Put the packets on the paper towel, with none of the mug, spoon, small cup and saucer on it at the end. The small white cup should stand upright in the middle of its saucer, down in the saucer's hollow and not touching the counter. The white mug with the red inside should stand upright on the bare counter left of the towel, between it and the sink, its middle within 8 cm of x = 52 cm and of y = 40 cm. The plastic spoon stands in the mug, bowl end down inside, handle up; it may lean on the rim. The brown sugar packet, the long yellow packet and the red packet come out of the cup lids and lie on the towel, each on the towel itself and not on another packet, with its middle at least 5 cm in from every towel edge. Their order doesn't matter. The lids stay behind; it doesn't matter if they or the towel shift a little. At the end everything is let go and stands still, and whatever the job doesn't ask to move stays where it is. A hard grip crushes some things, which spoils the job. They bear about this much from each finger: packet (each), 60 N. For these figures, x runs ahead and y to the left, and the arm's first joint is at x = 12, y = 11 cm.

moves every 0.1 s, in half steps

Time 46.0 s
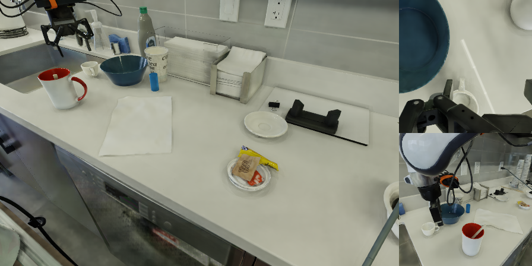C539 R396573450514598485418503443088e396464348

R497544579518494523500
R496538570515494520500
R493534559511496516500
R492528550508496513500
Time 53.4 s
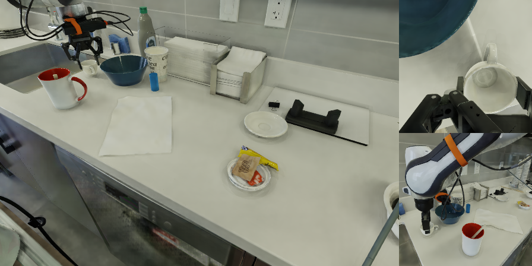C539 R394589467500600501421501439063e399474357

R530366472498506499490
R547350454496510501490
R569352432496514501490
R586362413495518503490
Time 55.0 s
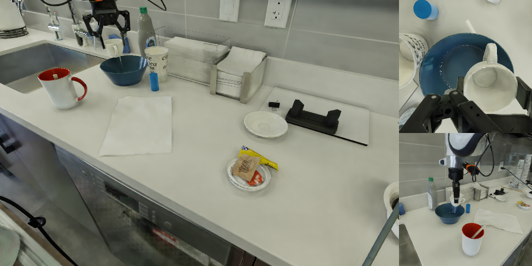C539 R432563445502600499410502456063e408455336

R547484446503506505490
R550484445503506505490
R553484444503508505490
R562486441503510505490
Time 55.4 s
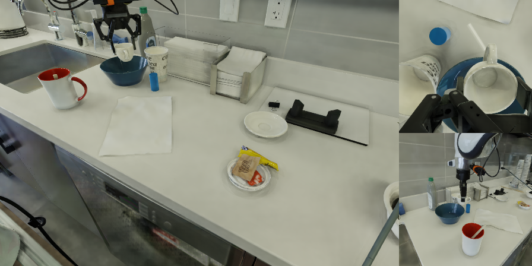C539 R442565439503600498409502459063e411453334

R546484450504508506490
R549484449504506506490
R549484447504508506490
R559486442504508508490
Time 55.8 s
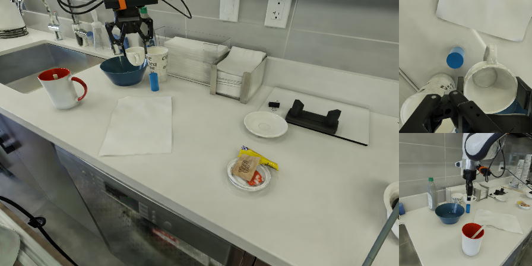C539 R453566433503600498407502463063e413452332

R544484451504508508490
R546486450504508508490
R548486451504508506490
R556488447504510506490
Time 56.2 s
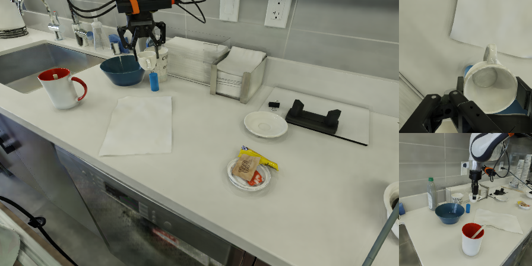C539 R463568427503600498406502467063e415452330

R540486456504508506490
R545486454504508506490
R547486453506508508490
R558488448506508508490
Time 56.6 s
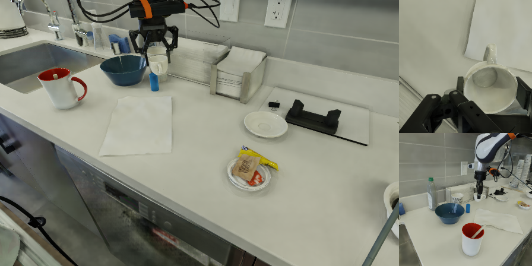C539 R473569421503600497404502471063e417452329

R542486457506508506490
R546486456506508506490
R546488456506508506490
R556490453506510506490
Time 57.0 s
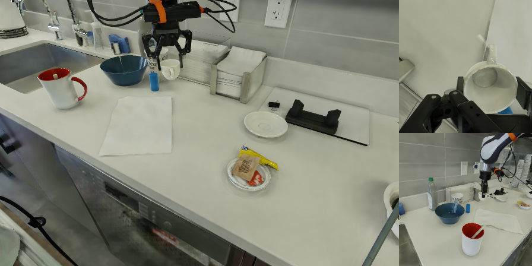C539 R482570415503600498403502475063e420452328

R542490461504508506490
R547492461504508506490
R551496462504508506490
R562500460504510506490
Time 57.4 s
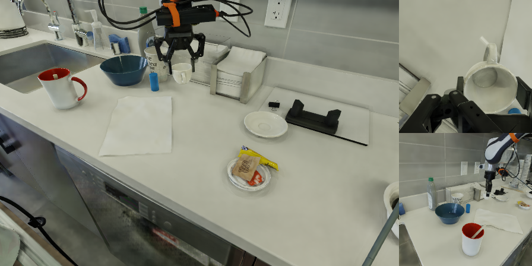C539 R492571409503600498402502479063e422452327

R548498470504508506490
R553498469504508506490
R558496471506508506490
R570498467507510504490
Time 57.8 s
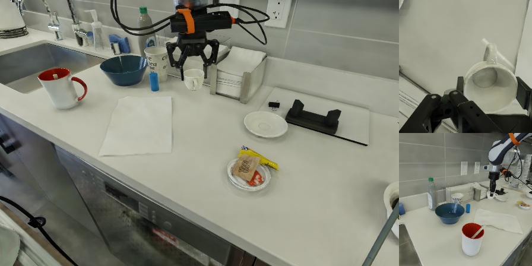C539 R499572403502600497402501483063e425453327

R556494477505508504490
R559496475505508504490
R561496476505508504490
R571498471505510504490
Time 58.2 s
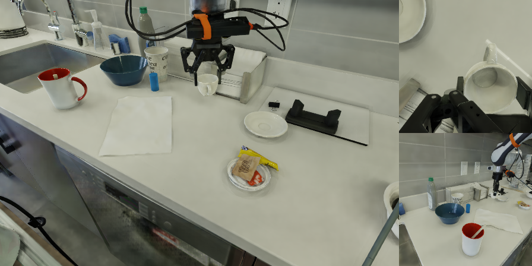C539 R510574396502600498401502488063e428454328

R558496477505508504490
R561498476504508506490
R565498475504508506490
R573500470504510506490
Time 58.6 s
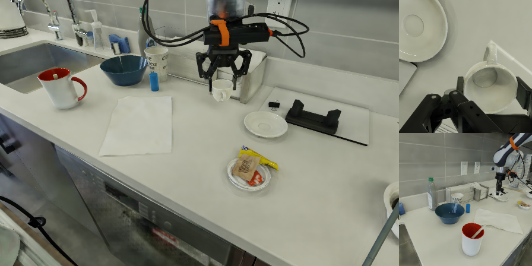C539 R520576391503600498400502492063e432457329

R556496477504508506490
R559500475504508506490
R561502476504508506490
R570504473504510506490
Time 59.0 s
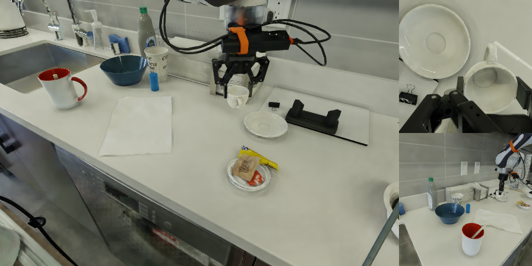C539 R531578386503600498400503496063e437460330

R555500480504508508490
R555504480504508508490
R549504485504508508490
R547504486504506508490
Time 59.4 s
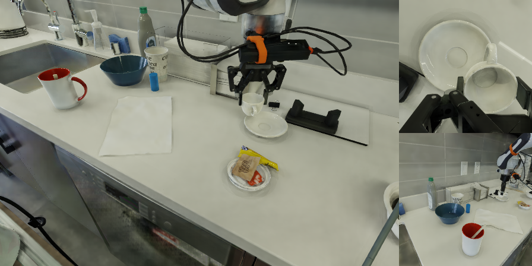C539 R540581381504600498400504500063e442464332

R542502487506506508490
R535498491506506508490
R520492496506504508490
R515490501504504508490
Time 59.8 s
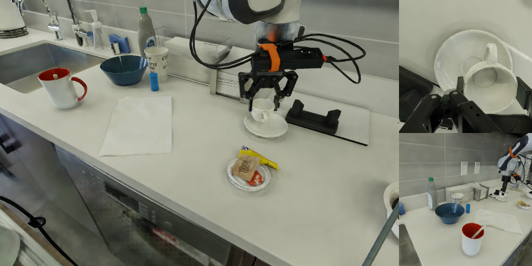C539 R546584378504600498400504502063e446467333

R509488503503502509490
R509488503505504510490
R513490500506504508490
R513490498506504508490
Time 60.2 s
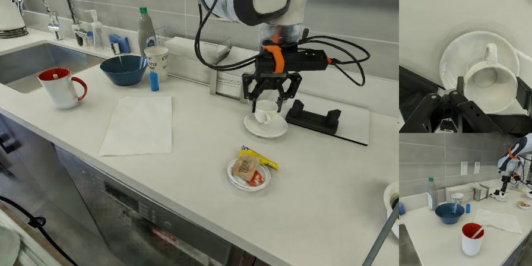C539 R548584378504600498400504503063e447469333

R511490497506504508490
R508490501506502508490
R503486503506502508490
R498484506506502508490
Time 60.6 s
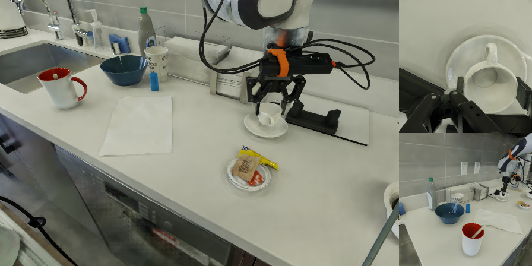C539 R550586377504600497400504504063e449470334

R496482507506502508490
R494482506506500508490
R492480506506500508490
R492482506506502508490
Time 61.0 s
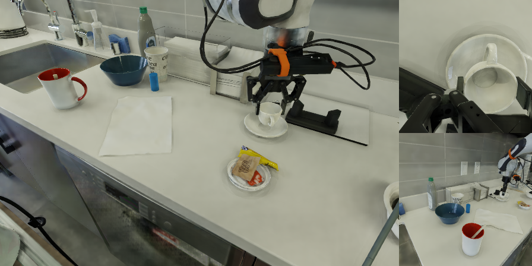C539 R550585377503600498400503504063e449470334

R494482504504502508490
R495486503503500505490
R496492501
R496496501
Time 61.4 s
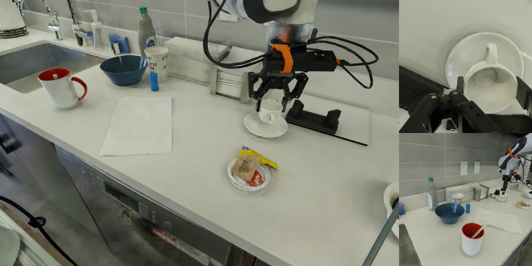C539 R550583377500600499400500505063e449470333

R496500501
R496500501
R496498501
hold
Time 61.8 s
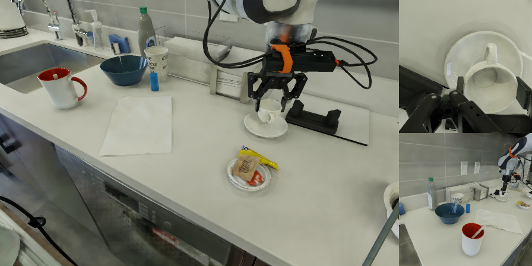C539 R550583378500600500400500504063e449470333

hold
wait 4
R497502497
R497502497
hold
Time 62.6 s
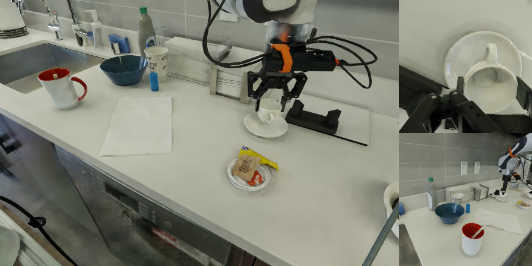C539 R550583378500600500400500504063e449470333

hold
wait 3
R502510501
R503520499
R504526499
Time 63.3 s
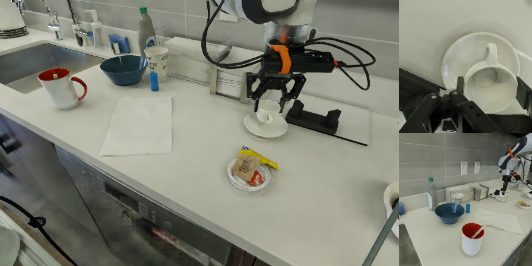C539 R549584377499600499400499504063e449470333

R508524501
R512524502
R516526503
R518530504
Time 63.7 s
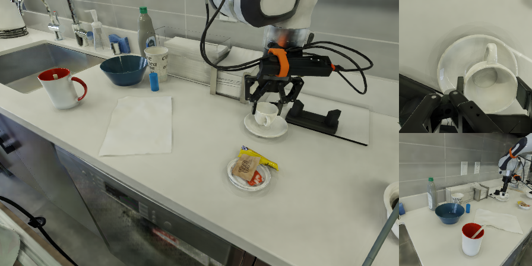C539 R548586377498600499400498505063e449470333

R519534506
R519532506
R519526506
R519520506
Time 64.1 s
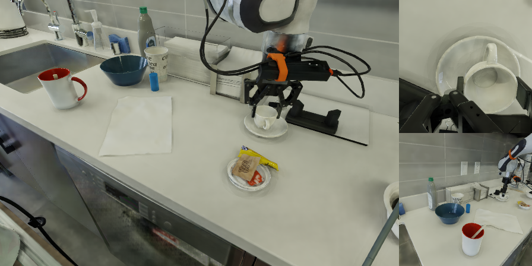C539 R548588377498600499400498505063e450471333

R519516506
R519514506
R517514506
R513510506
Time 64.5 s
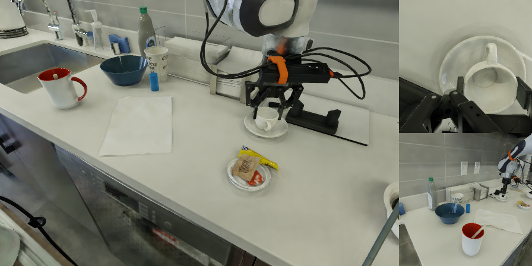C539 R549590377500600499400500505063e450472334

R509506505
R507500504
R505500504502500501518
R502500501500500500518
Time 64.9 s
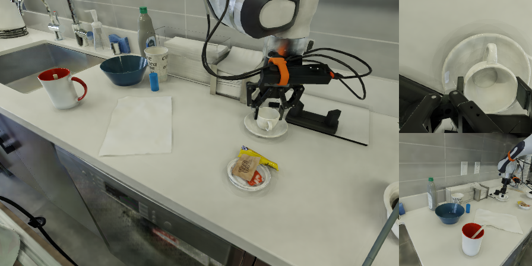C539 R550590378500600500400500505066e451473334

R500500500500500500518
R498500499500500500513
hold
hold
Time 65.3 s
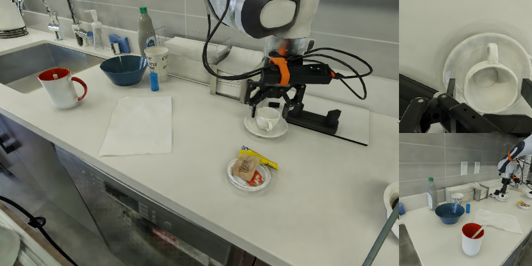C539 R550590378500600500400500505082e451472334

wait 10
R495476496
R494452494
R482432473504512495488
R468416449506524489488
R449430424506530487490
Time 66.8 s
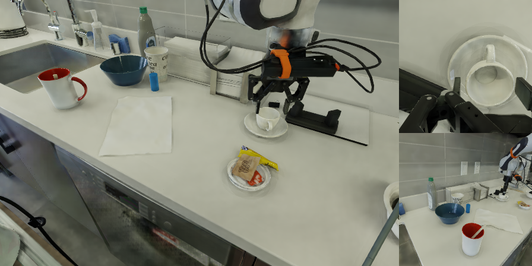C539 R551585376503600502400503507070e449469332

R434448413506532487500
R436470428505524491500
R435484430506530487500
R439490431508538484500
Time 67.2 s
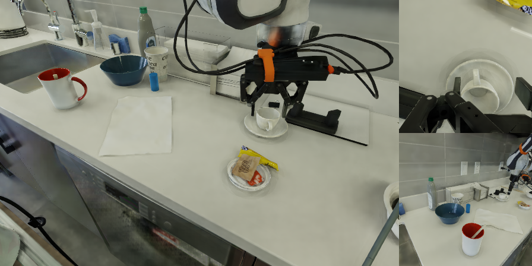C539 R545579365511599506403509523070e440458324

R434494421509544480500
R429494415511544480500
R437490435509534486500
R439490442508530488500
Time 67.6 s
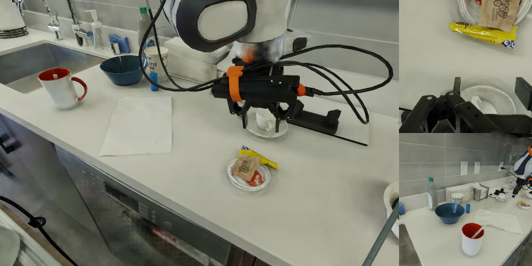C539 R539581353521598507410516541070e434452318

R448488449508526488500
R454490453508524488500
R457492458508522490500
R465492472506518494500
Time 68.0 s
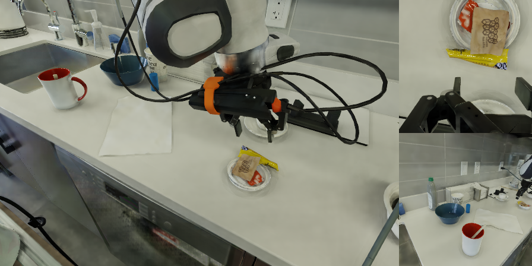C539 R534581346527596507416520551070e430449313

R469490479506514494500
R476490484506512496500
R478490484506512496500
R480492485506512496500
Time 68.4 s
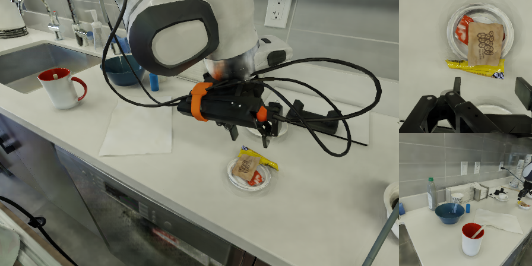C539 R531581343530595507419521555070e428448311

R482492485504512495500
R481492487504510495500
R482492492503508497500
R486492497505506497500
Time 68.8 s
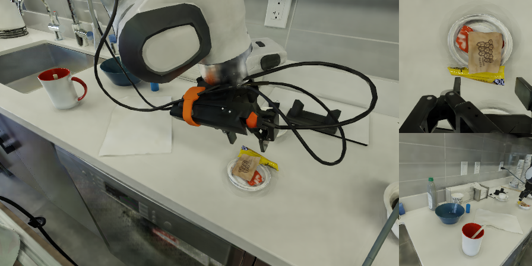C539 R530581341532594507422522558070e427447309

R489490501504506499500
R493490502
R495490503
R495490503
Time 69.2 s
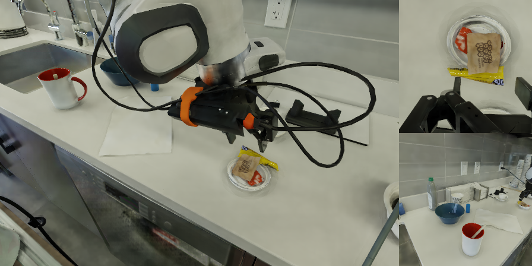C539 R529581340533594507423522560070e427447309

R493492502
R493496502
R496498501
hold
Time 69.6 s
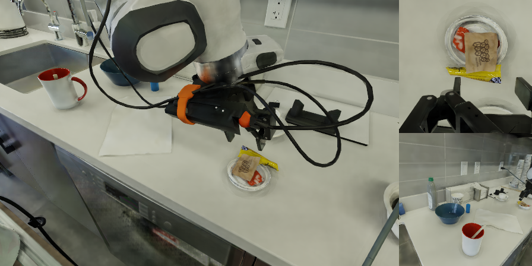C539 R528580341533594508424521561070e426446308

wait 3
R508516501
R514530503
R516532503
R521538501
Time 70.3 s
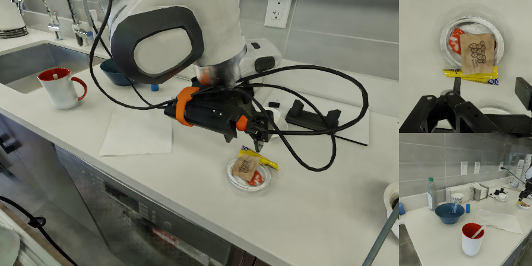C539 R528582341532594509424520562070e427447309

R528540499497496497500
R530538497497496497500
R528534497496496499500
R528532499
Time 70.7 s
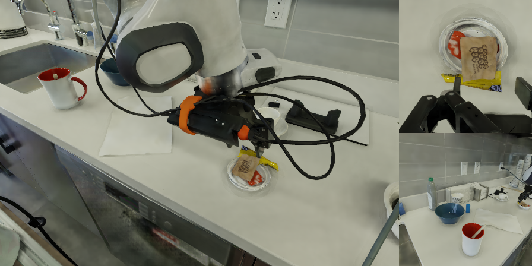C539 R529586341532594508424520562070e430449312

R525530500
R525530502
R523530501
R523526501
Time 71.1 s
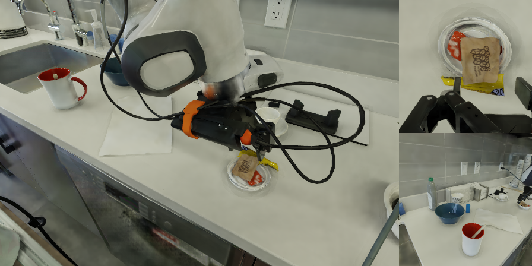C539 R530588341532594508424520562070e432450314

R521522501
R519518500
R517514499
R517512499
